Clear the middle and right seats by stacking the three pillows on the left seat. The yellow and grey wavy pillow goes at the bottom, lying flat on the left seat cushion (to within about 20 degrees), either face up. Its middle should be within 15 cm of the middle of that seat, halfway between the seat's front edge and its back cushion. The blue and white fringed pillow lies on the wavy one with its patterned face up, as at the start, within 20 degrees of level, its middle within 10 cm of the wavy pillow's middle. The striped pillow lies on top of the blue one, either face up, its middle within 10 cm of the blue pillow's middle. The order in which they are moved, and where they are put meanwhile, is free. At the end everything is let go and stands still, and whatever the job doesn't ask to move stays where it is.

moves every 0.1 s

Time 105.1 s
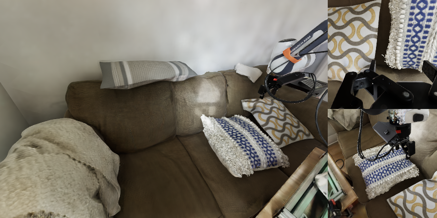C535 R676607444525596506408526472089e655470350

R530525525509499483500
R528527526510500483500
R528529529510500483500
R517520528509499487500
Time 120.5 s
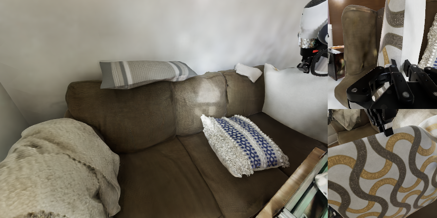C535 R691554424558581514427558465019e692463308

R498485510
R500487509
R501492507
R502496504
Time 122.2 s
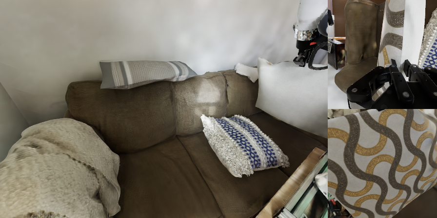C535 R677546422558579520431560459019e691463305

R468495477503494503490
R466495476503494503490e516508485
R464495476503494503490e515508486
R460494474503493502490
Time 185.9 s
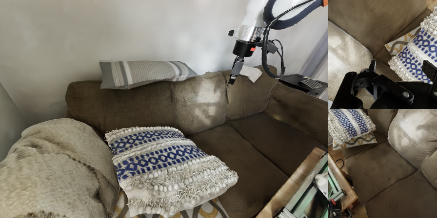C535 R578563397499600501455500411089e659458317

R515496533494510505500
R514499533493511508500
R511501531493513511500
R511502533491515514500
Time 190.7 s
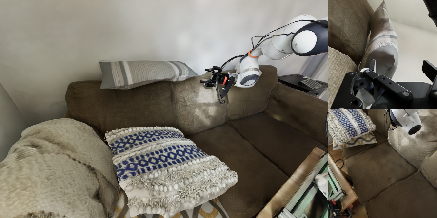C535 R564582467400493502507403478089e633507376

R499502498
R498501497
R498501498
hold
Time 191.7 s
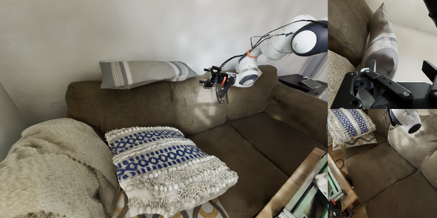C535 R562582466400492500507403478089e633507376

R468503503
R469503506
R470503508499503500500
R478502508499503500500
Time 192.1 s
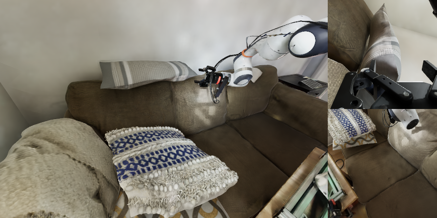C535 R553582465400493498507403476089e630509376

R481503508498503500500
R483503509498503499500
R484502509498503499500
R484501508497503499500
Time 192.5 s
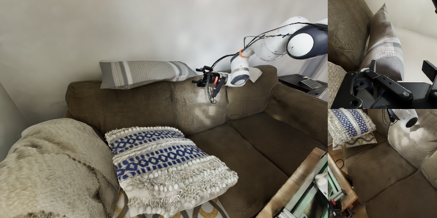C535 R548582465400493498507403476089e628510376

R485501508497503500500
R485502508497503500500
R486502508497503500500
R487502508496503499500
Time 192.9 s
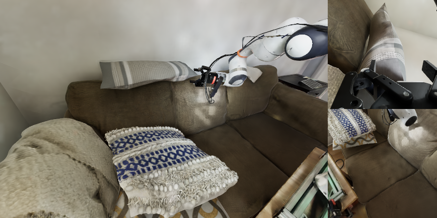C535 R545582465400492498508403475089e627511375

R489502507496503499500
R492501507496503499500
R494501507497503500500
R495501507497504500500
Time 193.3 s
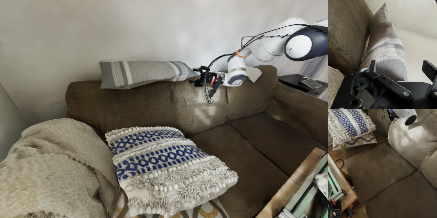C535 R543582465400493498508403475089e627511375

R496501507497504500500
R496501507497503499500
R496501505497502499500
R497501503
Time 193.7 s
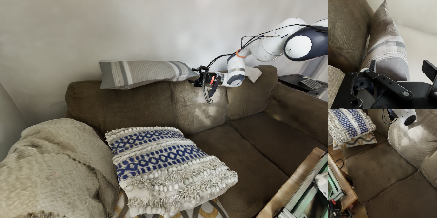C535 R542583467400493500507403477089e626511375

R499500502
hold
hold
hold
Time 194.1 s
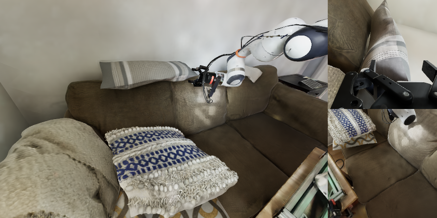C535 R542583467400493501507403478089e626511375

hold
R500500499500500500460
R499500499500500500460
R499500499500500500460
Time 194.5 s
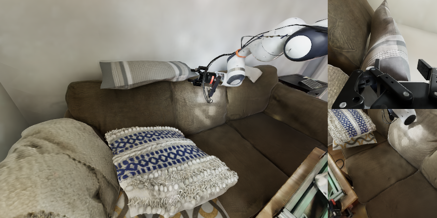C535 R542583467400493501506403478070e626511375

R500500499500500500460
R500500499500500500460
R500500499500500500460
R499497499500500501460
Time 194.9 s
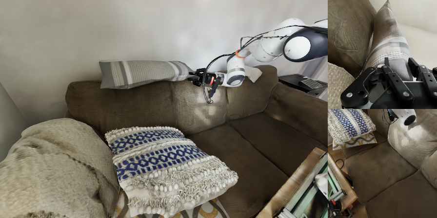C535 R543585467400495501505402478042e626512375

R499493499500500502460
R499494499501500502476
R499495499501500501478
R499495499501500501478
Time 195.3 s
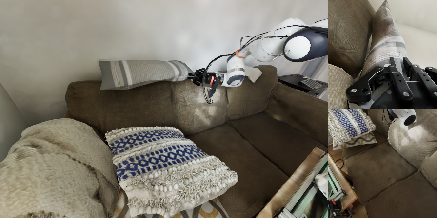C535 R542584467400494501506403478022e626512375

R499495499501500501478
R500495499
R500495499
R500495499
R500496499
R500496499
R500496499
R500496499
R500496500
R500496500
R500497500
R500497500
R500498500
R500498500
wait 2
R501484498
R502470495
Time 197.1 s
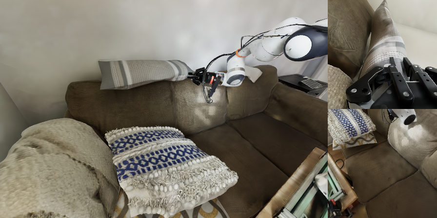C535 R542583467400493501506403478022e626511375

R507456480
R513448464
R516457452497500500490
R518468445496500499490
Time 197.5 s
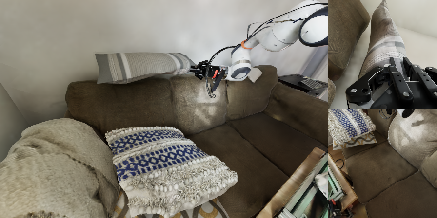C535 R543570462400493500507404475022e628500370

R519479443495500499490
R517488455495500499490
R517494457495500499490
R517496457495499499490
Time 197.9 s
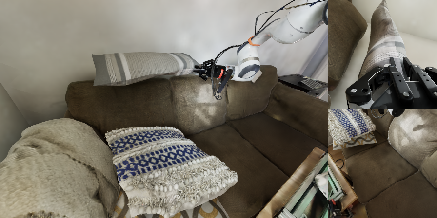C535 R545565446400493499507403477022e630487361

R517498453495499499490
R515497462496499500490e512477483
R515495461496499500490e513477482
R516493460495499500490
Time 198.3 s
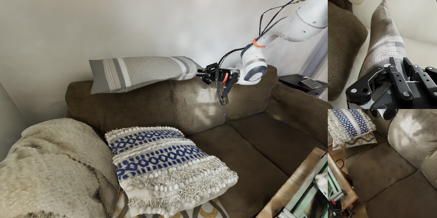C535 R547566433400495497506402479022e632481356

R517493457495499500490
R516492466495499500490
R516492465496499500490
R515492463496499500490
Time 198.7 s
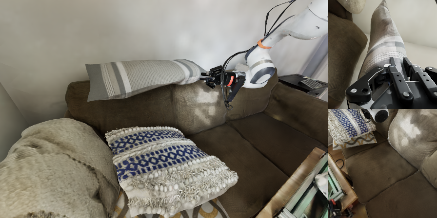C535 R550567421400495495506402481022e635476352

R515493458495499500490
R513493466495500500490
R513492464495499500490
R514492463496499500490
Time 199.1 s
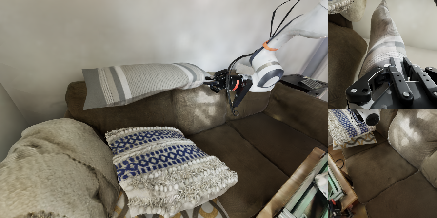C535 R552567410400495494506402483022e637472347

R514492459496499500490
R513491468496499500490
R513493467496499500490
R513494466496499500490
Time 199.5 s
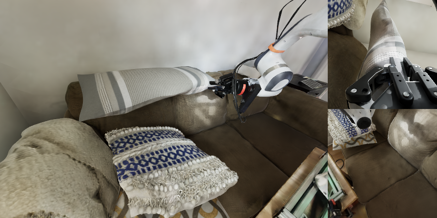C535 R554568398400496492506401485022e640469343

R514496462495499500490
R512495470496499500490
R513499469496499501490
R514501469496498501490
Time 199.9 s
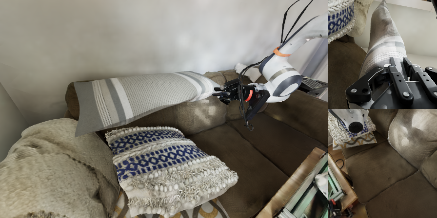C535 R557570384401497490505401487022e642466339

R515505466496498502490
R513502473496498502490
R513501472496498503490
R513500470496498504490
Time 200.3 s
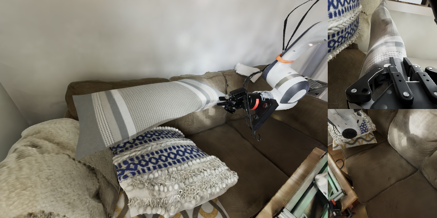C535 R560575375401498488503401488022e642466338

R514501466495497505490
R511499473495498505490
R511501473495498505490
R511504472495498504490
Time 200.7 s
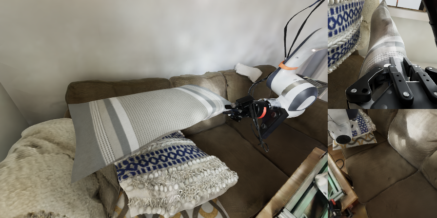C535 R563579362401497486504401489022e642466338

R512507469495497504490
R510506474495497504490
R509505477495497505490
R508503482495498505490
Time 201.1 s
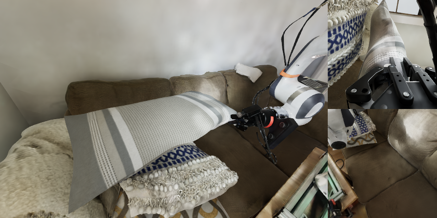C535 R566583353401497484505401490022e640467340

R507501485495498505490e494510515
R506500488495498504490
R505498491495499504490
R505496496495499504490
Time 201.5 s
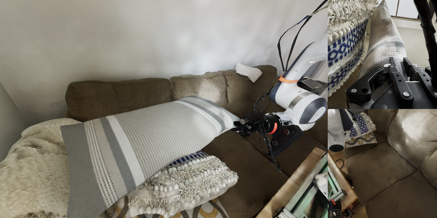C535 R567586346402497482505401491022e638469343

R506495499496500505490
R506494500496500505490
R506495499495500505490
R505495498495499504490
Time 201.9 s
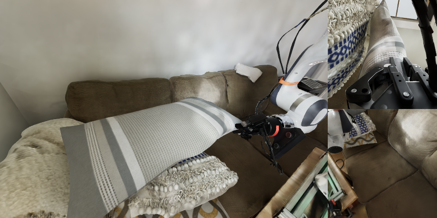C535 R568587344402496482505401491022e638470344

R505495498495499504490
R504494500495499504490
R503493501495499504490
R502493501495498504490
